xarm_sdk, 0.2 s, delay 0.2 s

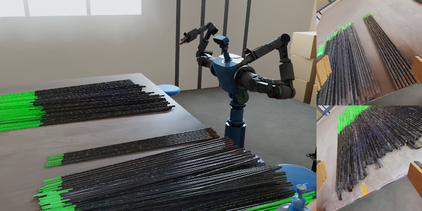R 298 -490 430, 89 3 -45, -23 -83 -51, 68. L 336 496 439, 90 -2 -43, -22 -89 -41, 68. Base. Camera 1249 1877 770, -28 -90 -34, -95 30 0
right.set_servo_cartesian([298.1, -490.3, 429.6, -131.1, -47.0, -55.6])
right.set_gripper_position(850)
left.set_servo_cartesian([336.0, 495.8, 439.4, -136.3, -53.9, -51.3])
left.set_gripper_position(850)
base.move(0.0, 0.0, 0.0)

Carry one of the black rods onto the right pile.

left.set_servo_cartesian([336.0, 495.8, 439.4, -136.2, -54.0, -51.4])
base.move(15.2, -11.9, -0.3)
